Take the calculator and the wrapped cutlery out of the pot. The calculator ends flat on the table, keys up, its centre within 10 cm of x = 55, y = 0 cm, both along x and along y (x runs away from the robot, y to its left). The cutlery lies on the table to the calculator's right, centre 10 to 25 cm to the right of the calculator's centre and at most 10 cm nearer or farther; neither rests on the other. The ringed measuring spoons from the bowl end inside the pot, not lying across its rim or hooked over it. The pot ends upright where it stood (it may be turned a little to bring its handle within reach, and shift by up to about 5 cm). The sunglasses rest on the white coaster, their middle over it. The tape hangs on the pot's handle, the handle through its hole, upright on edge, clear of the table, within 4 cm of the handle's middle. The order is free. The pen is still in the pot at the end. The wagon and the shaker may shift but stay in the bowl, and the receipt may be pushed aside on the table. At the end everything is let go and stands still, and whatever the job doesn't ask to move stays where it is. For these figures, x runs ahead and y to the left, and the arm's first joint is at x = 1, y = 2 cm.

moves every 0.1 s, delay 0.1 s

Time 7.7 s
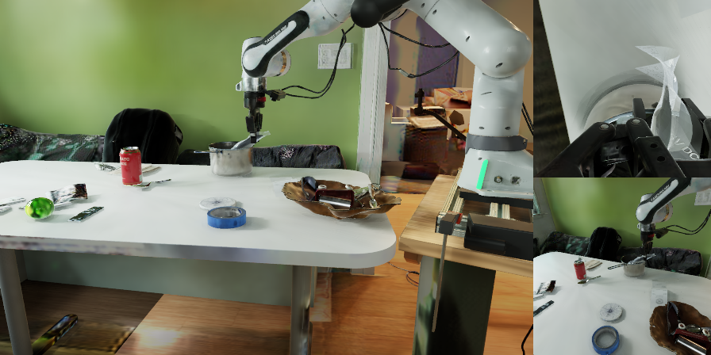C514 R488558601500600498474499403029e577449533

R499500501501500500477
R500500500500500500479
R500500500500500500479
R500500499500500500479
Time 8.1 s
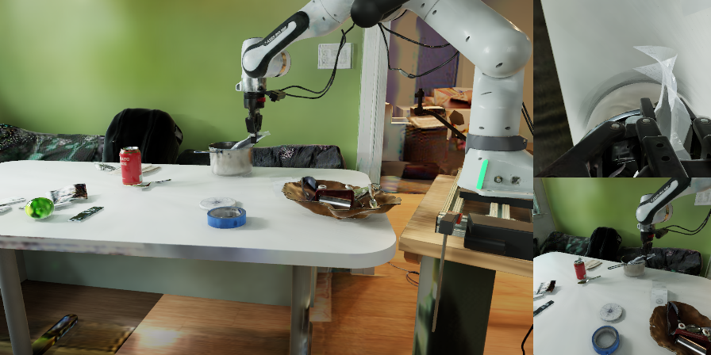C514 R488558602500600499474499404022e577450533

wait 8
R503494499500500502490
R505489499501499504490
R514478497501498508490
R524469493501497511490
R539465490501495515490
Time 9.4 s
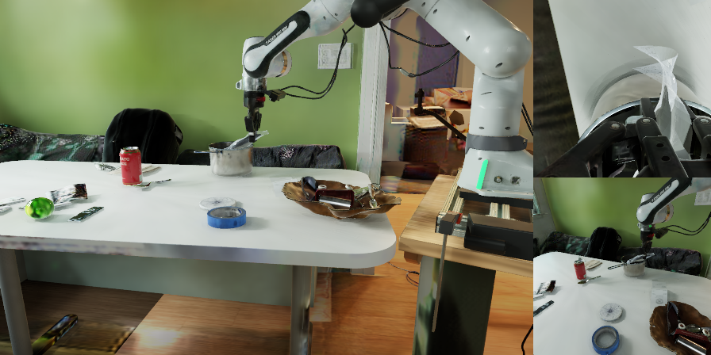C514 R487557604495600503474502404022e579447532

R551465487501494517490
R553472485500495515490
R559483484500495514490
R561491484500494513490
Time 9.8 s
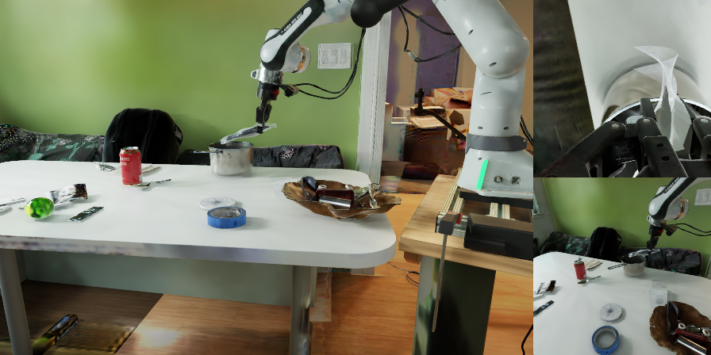C514 R493549606481598506476501403022e587435531

R562497486501494513490
R564500488502495512490
R564501490502495510490
R564501491502495509490
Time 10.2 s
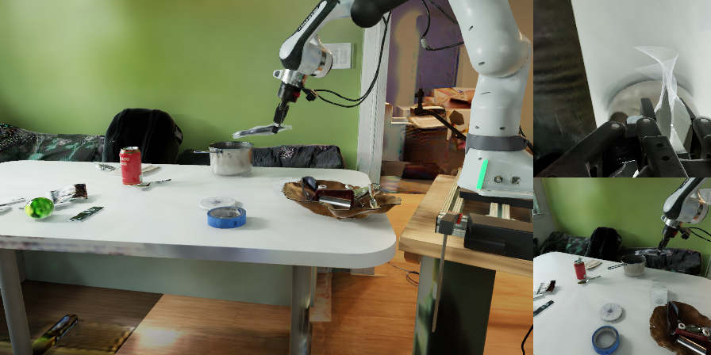C514 R508550606466594506479499402022e598426531

R549498490502496506490
R547500491502497504490
R547502492502497502490
R551506493502497502490
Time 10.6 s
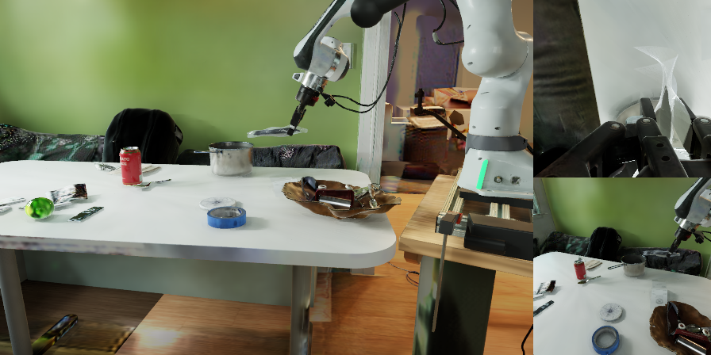C514 R521552606460591506481498402022e606422533

R554511494501497501490
R555516495
R552518495
R548522495
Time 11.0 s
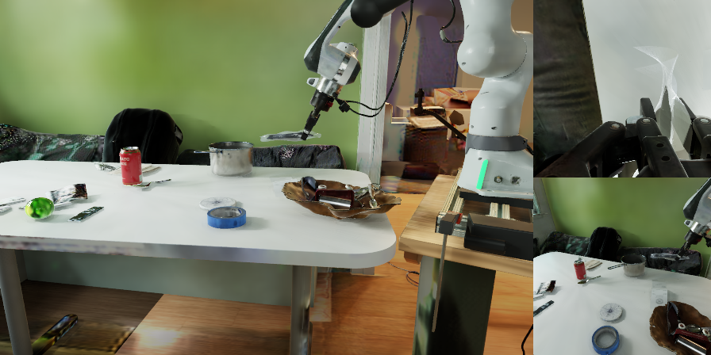C514 R534556607458591506481498402022e610421535

R545526495
R542531496
R531525496
R530528497
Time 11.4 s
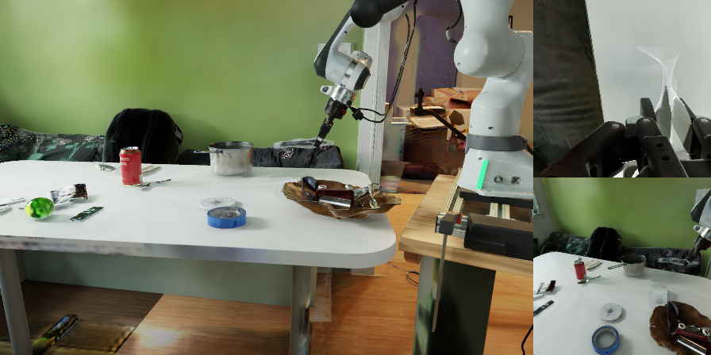C514 R546564607458591506482498402022e613422538

R529529498
R531531498
R527526498
R523524499
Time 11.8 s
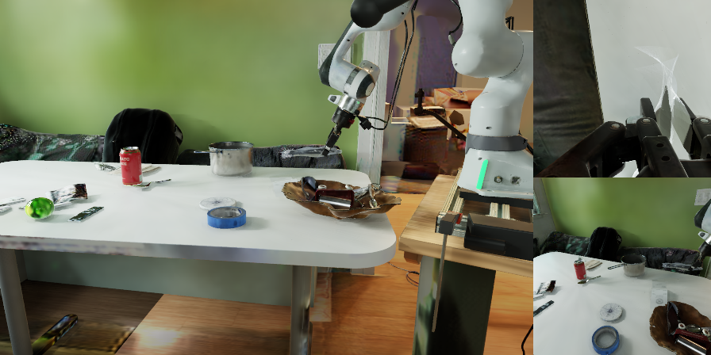C514 R554572607458591506482498402022e615425544

R518521499
R514518500
R512516501
R510513502
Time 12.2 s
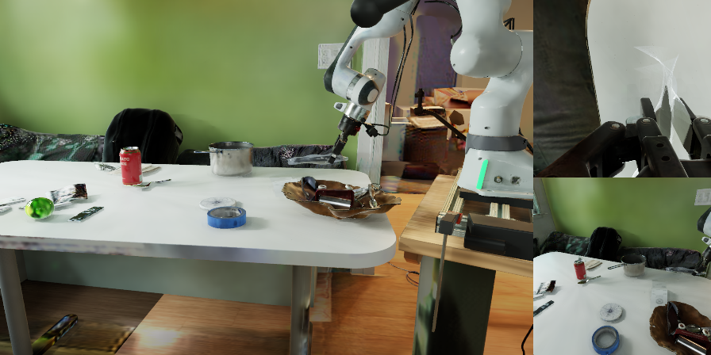C514 R558578606459591505482497402022e617428548

R509510502
R508509502
R507509501
R507510501
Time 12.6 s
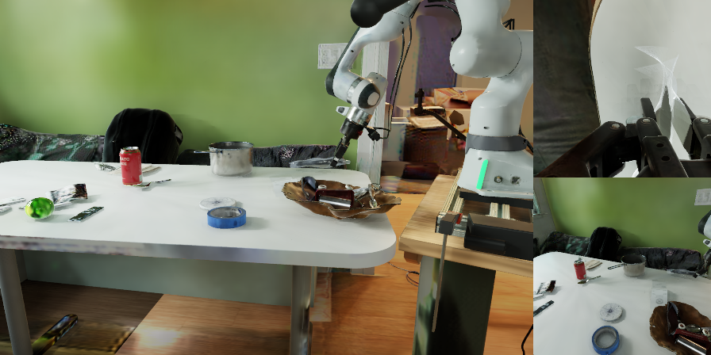C514 R561581607459591505482497402022e617430551

R507510501
R506508501
R504505501
R504503502
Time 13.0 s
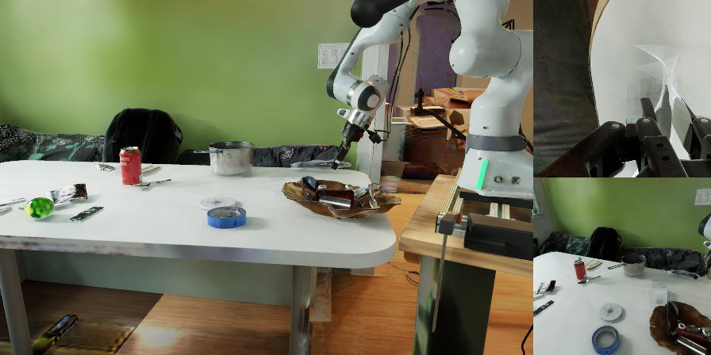C514 R562583607458591505483497402022e618431552

R504502502
R504502501
R504502501
R504502501
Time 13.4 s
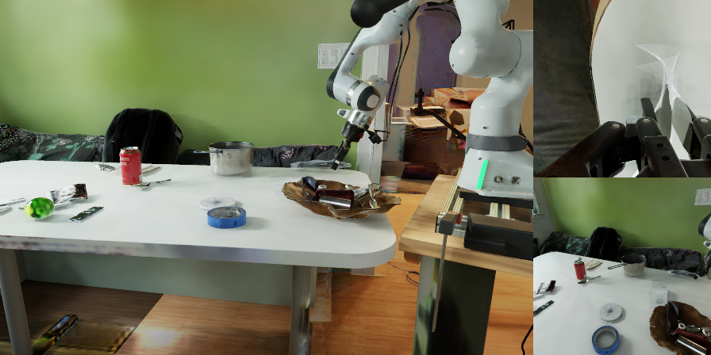C514 R562584607458591505483498402022e618432553

R504502501
R503501500
hold
hold
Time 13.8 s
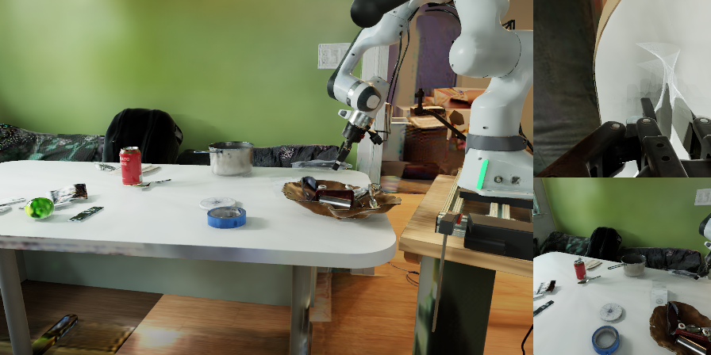C514 R563584607458591506483499401022e619432553

hold
hold
R499499499500500500525
R499499499500500500525
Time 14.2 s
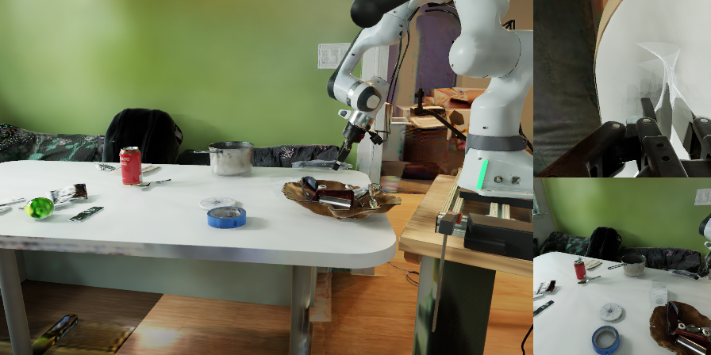C514 R563584607458591506483499401021e619432553

R499499499500500500525
R499499499500500500517
R500500499500500500508
hold
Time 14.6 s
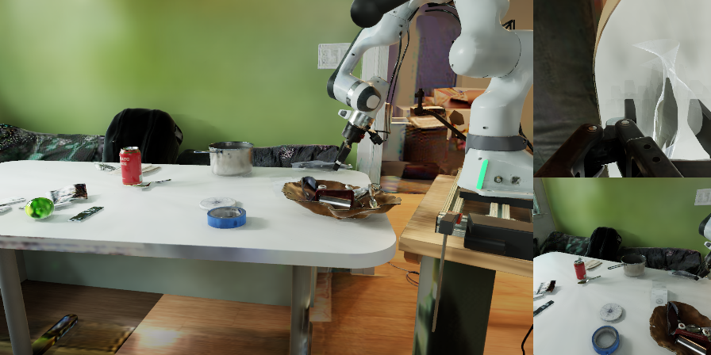C514 R563584607458591506483499401047e619432553

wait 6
R499492500
R497484500
R490467501501498498500
R484451500501495497500
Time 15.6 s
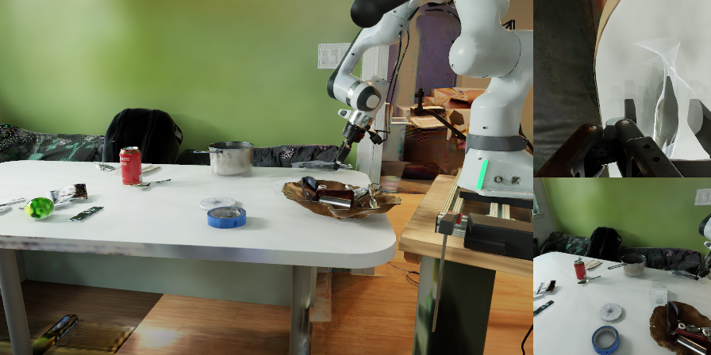C514 R562583608458591507484500401047e618431552

R469444495501491495514
R459443488500489493514
R456454484500489492512
R458465483499490492500
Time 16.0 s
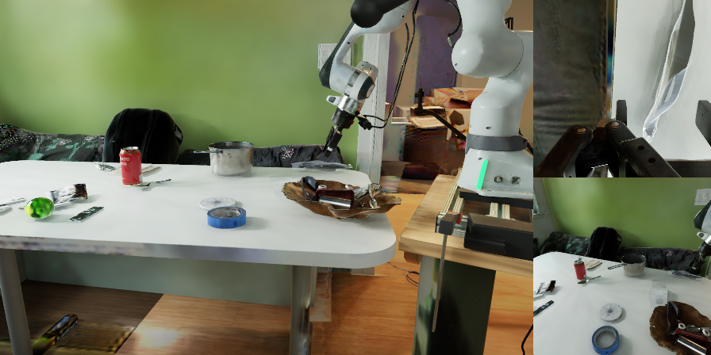C514 R552570611461592506494504400060e614426544

R461475485499491492500
R475485491498494494500
R474487495498495493500
R471486496498494493500
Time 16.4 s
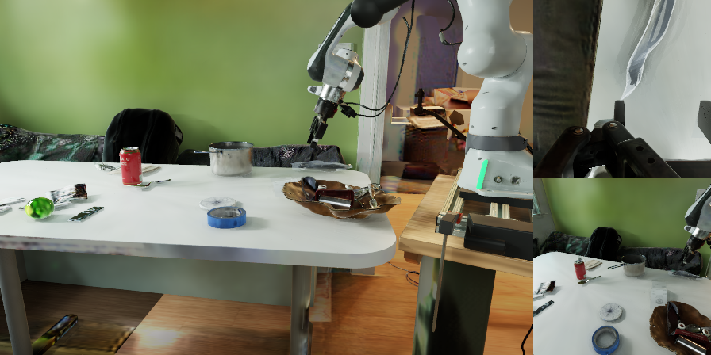C514 R539563607466594505505507400061e608423536

R464484497499493492500
R471488497499495494500
R469489497499494493500
R468491498499494492500
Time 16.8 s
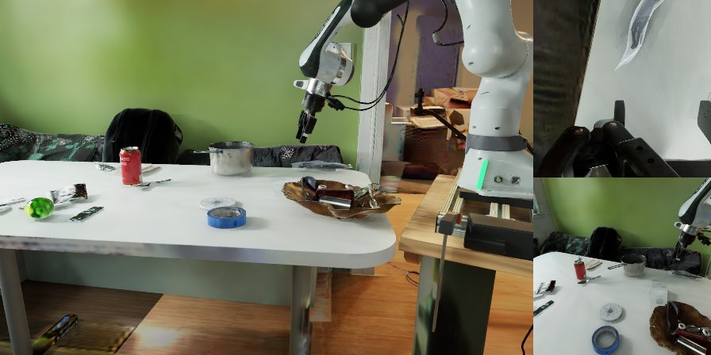C514 R528558606470595504513508401061e605423534

R463490500499493491500
R471493501499495493500
R469496501500495492500
R468498502500494491500
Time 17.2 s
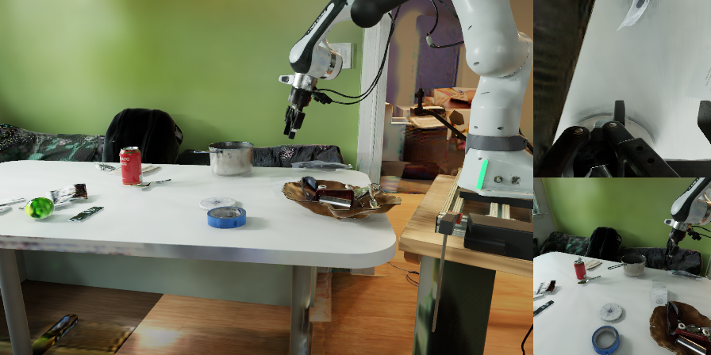C514 R517554604474596502522508403061e600425533

R462498502501493490500
R470499503500495492500
R468502503501495491500
R467505504501495490500
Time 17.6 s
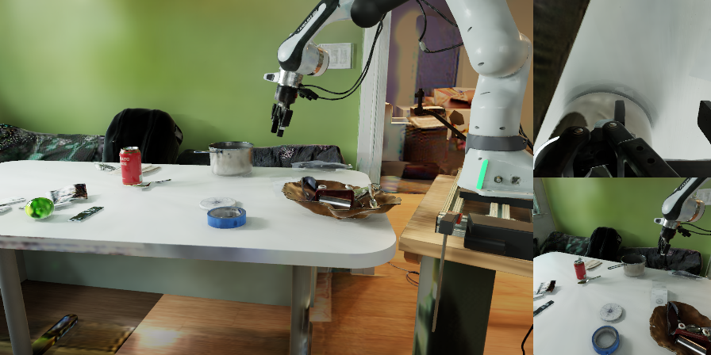C514 R507552603478597501530508405061e596428533

R461506505502494490500
R469506505502496491500
R467507506502495491500
R466507506502495490500
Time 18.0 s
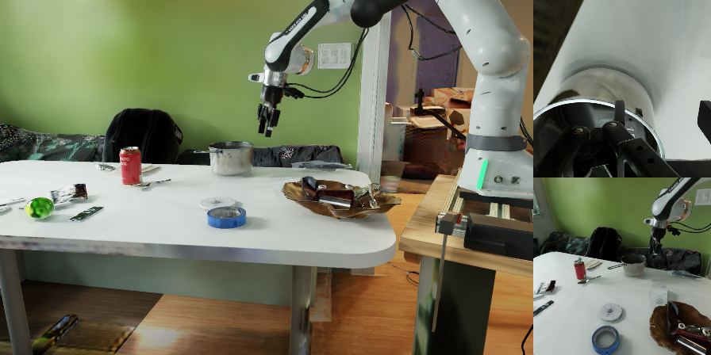C514 R495552602482598501539507408061e589435534

R461507507503494489500
R469506508503496491500
R470506508503497491500
R473506509503497491500
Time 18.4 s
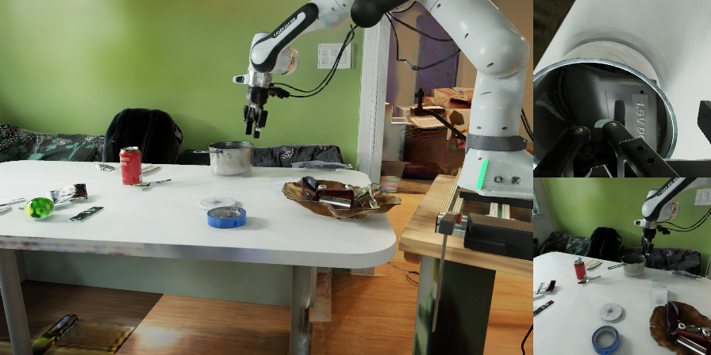C514 R484553601487599500547506412061e583443535

R475505509504497491500
R477504509504498492500
R481504508504499493500
R487503509504500493500
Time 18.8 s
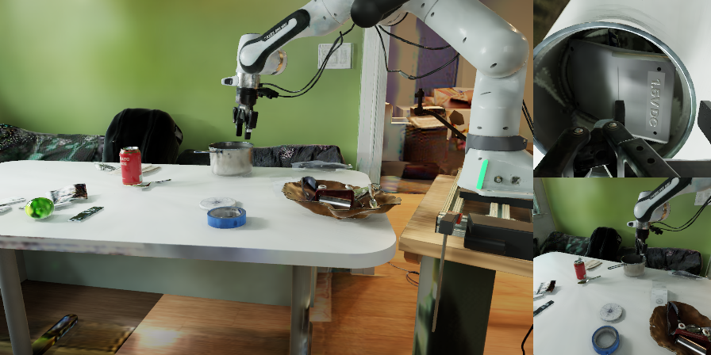C514 R476554601490600500553505415061e578452536

R491502509504501493500
R493502508504501493500
R493501508504501494500
R493501507504501494500
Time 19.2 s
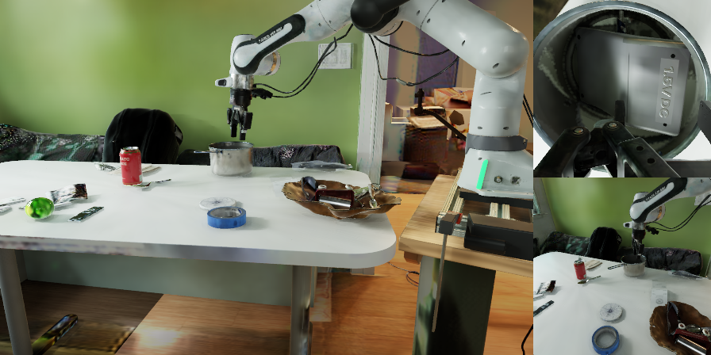C514 R472555601492600500555504417061e575458537

R494501506504501494500
R497501506504501494500
R500501506504502494500
R502500507504502494500
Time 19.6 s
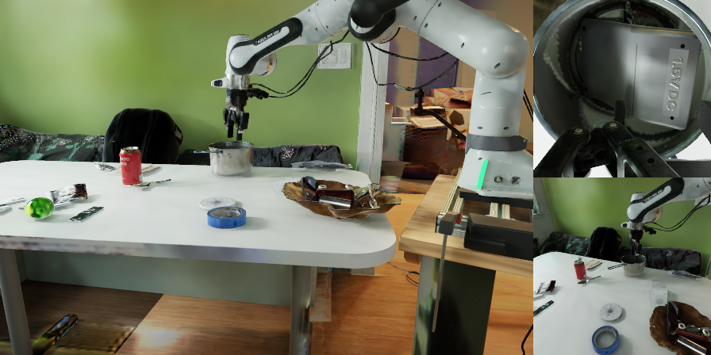C514 R469556601493600500556504418061e574463537

R504499507504503494500
R505499506504503495500
R505499506504503495500
R504499504503503496500
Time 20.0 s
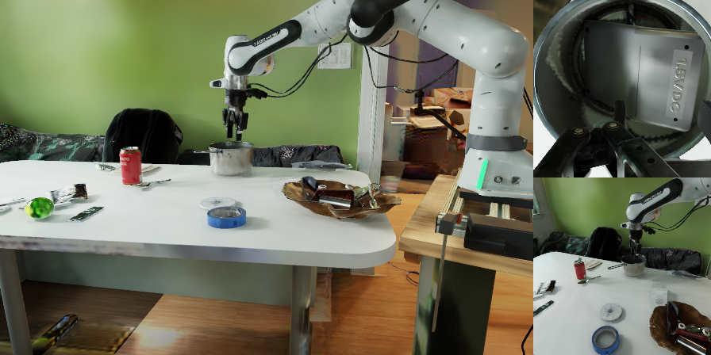C514 R469556602495600501556504417061e573466537

R502499502502502497500
hold
hold
hold
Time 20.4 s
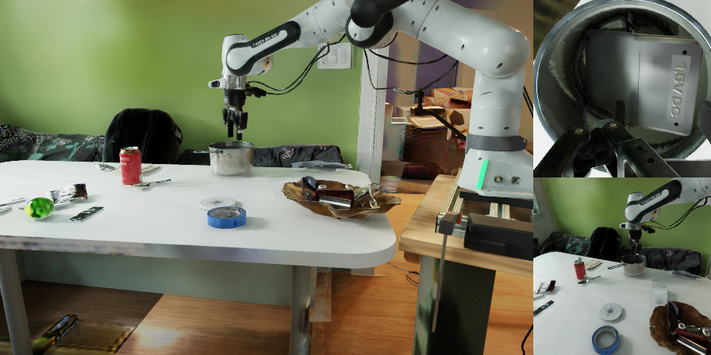C514 R470555602498600504555504417061e572467537

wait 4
R501502499
R501505499
R501508499
R501511499
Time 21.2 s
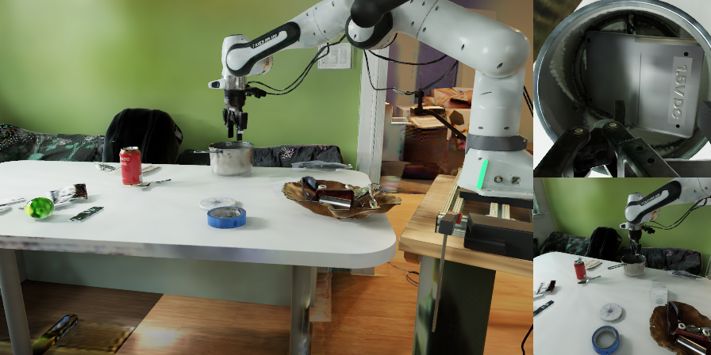C514 R470556603498600504555504416061e572468537

R501511499
R500511499
R499511499500501501500
R498510499
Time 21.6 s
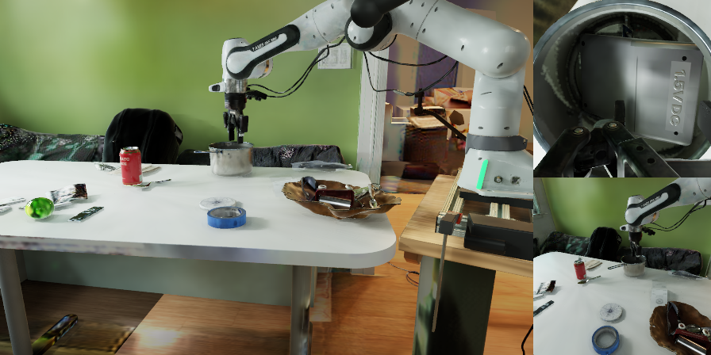C514 R471558602499600503555503416061e572469537

R498510499
R498510498
R498509498
R499510496
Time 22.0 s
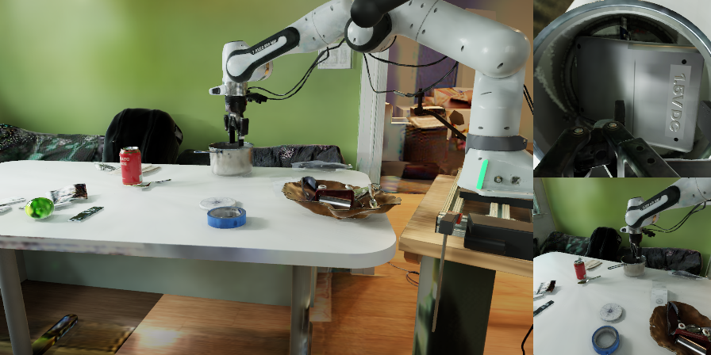C514 R471561602500600503554503416061e572470537

R500510494
R501509493
R502509492499500501500
R503508491
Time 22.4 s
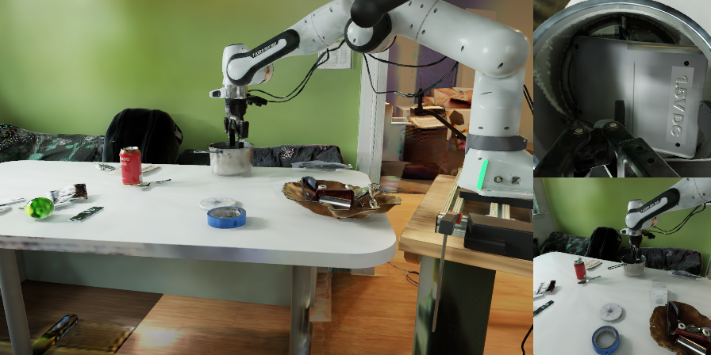C514 R471564602500600503554503416061e572470537

R503507492
R502508492
R501509492
R501508492
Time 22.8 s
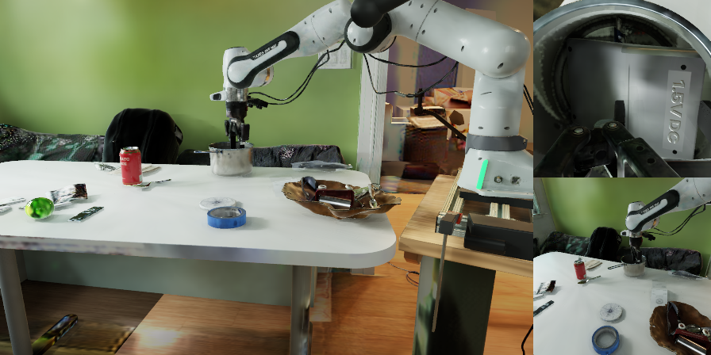C514 R472566601500600503554502416061e572470537

R501509492
R502511492
R502511492
R501512492
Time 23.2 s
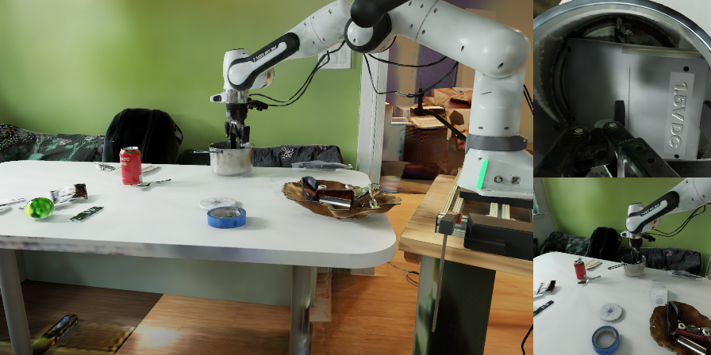C514 R472567601500600503554503416061e571470537

R501513492
R500510493500500502500
R499506494502500503500
R499501495504500505500
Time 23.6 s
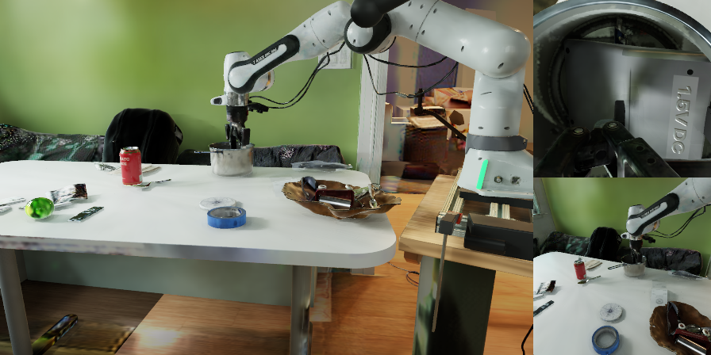C514 R472570601499600504554503416061e571470536

R499496497506500506500
R502491497507500505500
R504489498508501505500
R505488499509501506500
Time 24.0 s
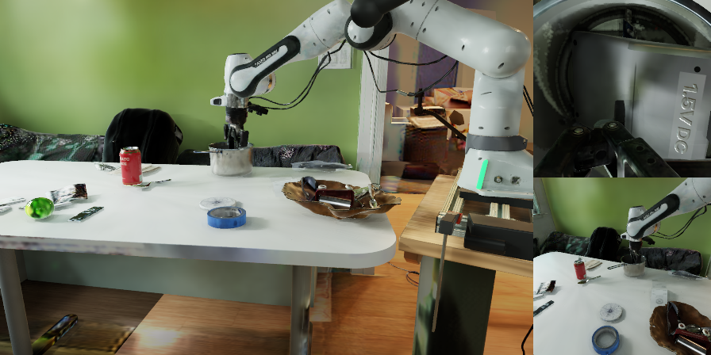C514 R470570601495599508554510416061e571468535

R506487499509500506500
R507487499509500506500
R508486499510500506500
R508487499509500506500
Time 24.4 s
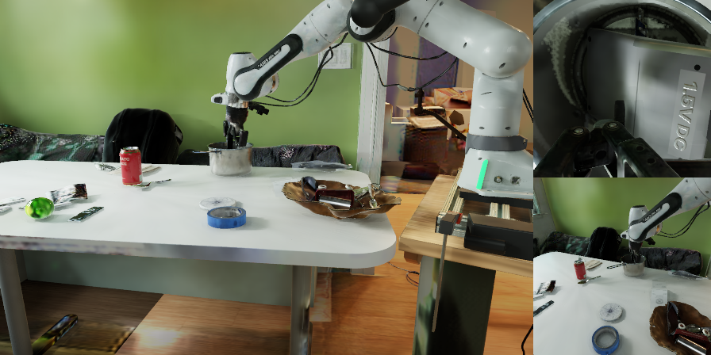C514 R468568602489598517553520418061e572462533

R508487499510500506495
R509487499511500507495
R509487498511500507500
R510487497512500508487
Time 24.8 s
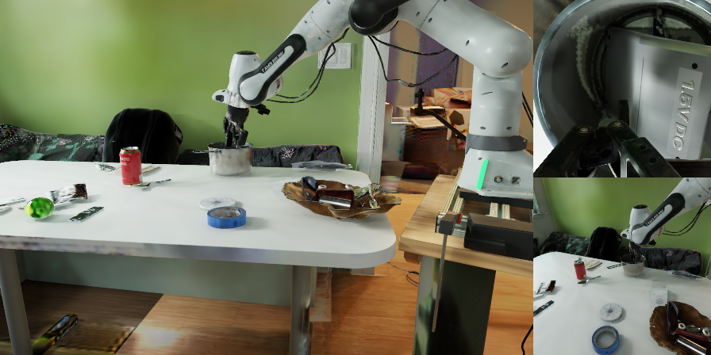C514 R467565604483595527551532421056e572458529

R510486497512500509487
R511487496511501508489
R512488495512501509487
R513488495514500510488
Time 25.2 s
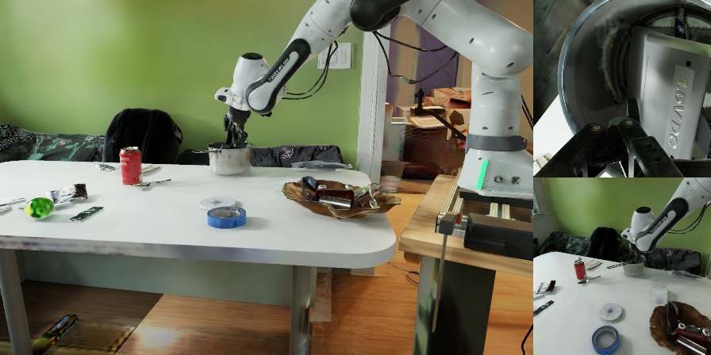C514 R466562606476588540548547426041e570455524

R513491494514500510490
R515496492512500509500
R514499493507500507500
R513501495504500505500
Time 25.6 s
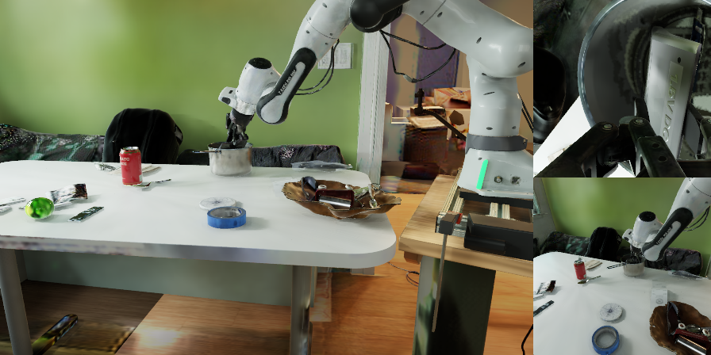C514 R466560605468579552544561434030e568454516

R512500498501500503470
R511499501500500502470
R511499501500500502473
R510499500500500502482
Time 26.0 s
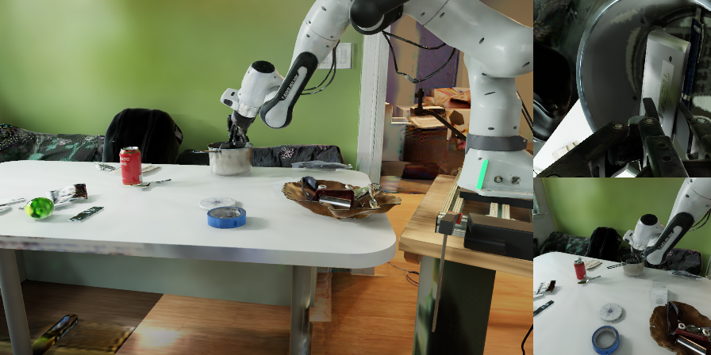C514 R466560604467577554543563436015e567455513

R510501498499501501489
R510504495499501499491
R509504495499501499491
R508504495499501498491
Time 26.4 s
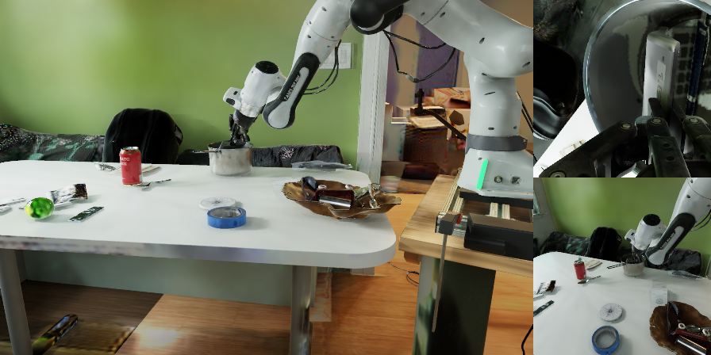C514 R467559605465576555541565436010e567454513

R506504496
R504504497
R502504499
R501504499
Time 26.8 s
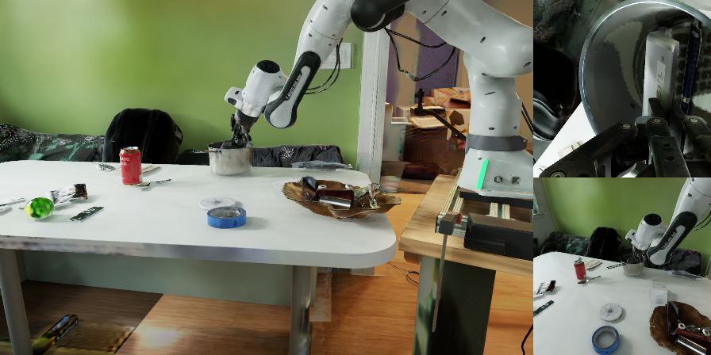C514 R469559604465576554541565435009e568453512

R501504500
R501504500
R501504500
R501504500
R501504500
R501504500
R501504500
R501504500
R501499499497501499491
R501494499496502500491
R501482499491505501491
R500470499487507502491
R499453499482510504491
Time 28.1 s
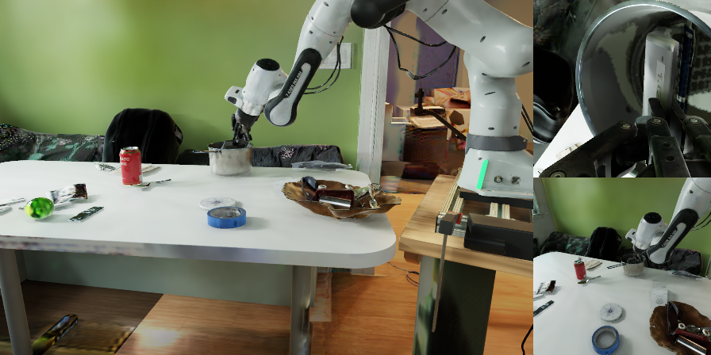C514 R470558603467579552540562432009e569450513

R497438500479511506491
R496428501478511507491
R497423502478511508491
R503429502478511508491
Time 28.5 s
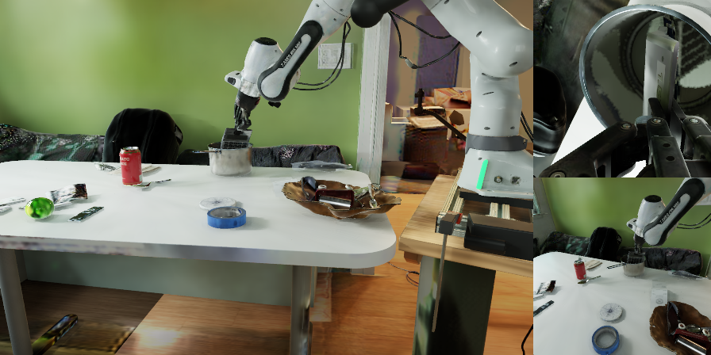C514 R472547601471587539527547416008e577440519

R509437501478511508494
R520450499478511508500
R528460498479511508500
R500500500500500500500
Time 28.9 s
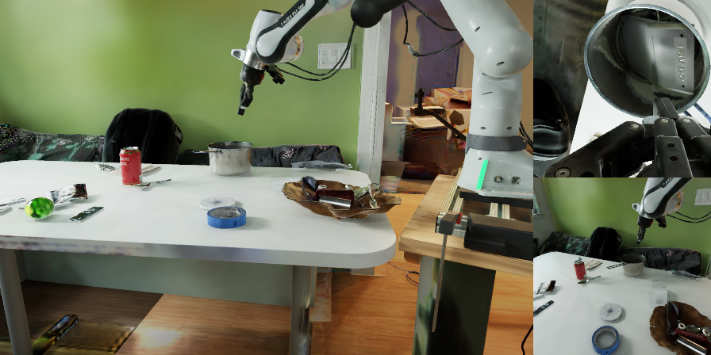C514 R477531600470592523513528405001e587430523

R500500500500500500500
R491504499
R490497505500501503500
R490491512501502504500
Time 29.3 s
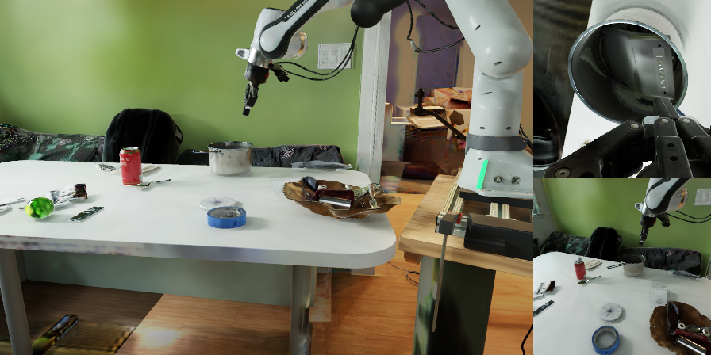C514 R480532596472594520513524404001e590428522

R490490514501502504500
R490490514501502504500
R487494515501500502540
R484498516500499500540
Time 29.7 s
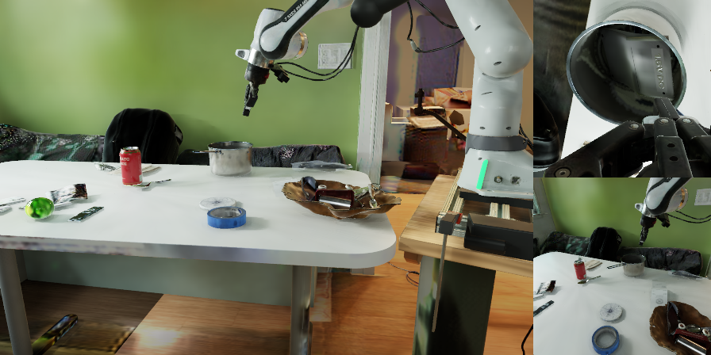C514 R480533596472594520513524404001e590428522

R477510518498496495540
R471522519496493489540
R464531522495489486539
R461535524495488486530
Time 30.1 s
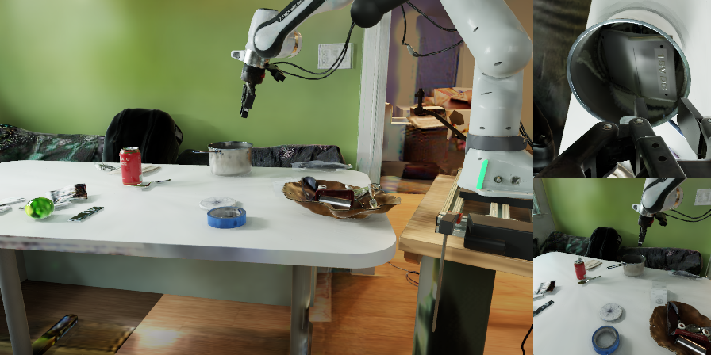C514 R478534598478596517516521403035e586433525

R464532524496489489521
R469530522497491491512
R474526519498492493500
R478521517499493495500
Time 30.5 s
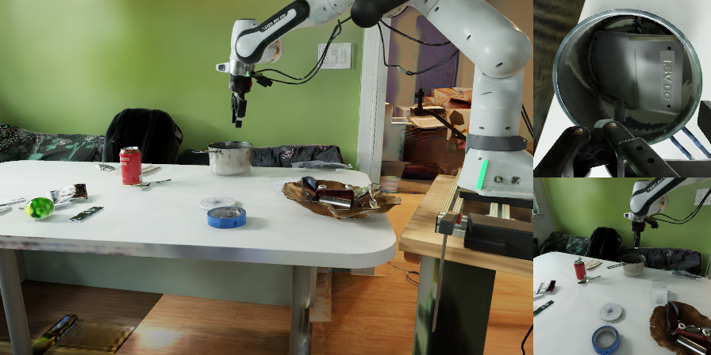C514 R471544601489599510526513404061e577449531

R481516515499494497500
R484512513499495498500
R487508511500496499500
R490506510500496499500
